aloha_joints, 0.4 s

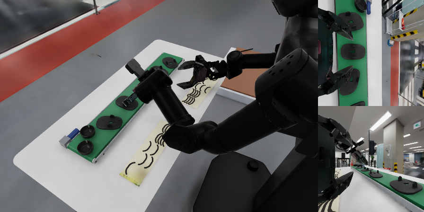R joints 10 -33 6 -95 -109 36 18, 442 -132 135, 70 72 0, 0 -1 -100, 96. L joints -36 8 -33 -82 58 53 49, 606 38 71, 66 -6 -75, -7 -100 1, 96. Camera 113 645 799, 33 -62 -72, -88 -47 0
[-0.626, 0.142, -0.574, -1.433, 1.019, 0.922, 0.858, 1.00, 0.174, -0.576, 0.107, -1.655, -1.902, 0.632, 0.321, 1.00]

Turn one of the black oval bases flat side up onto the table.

[-0.647, 0.157, -0.603, -1.421, 1.047, 0.908, 0.872, 1.00, 0.166, -0.579, 0.110, -1.647, -1.908, 0.637, 0.319, 1.00]
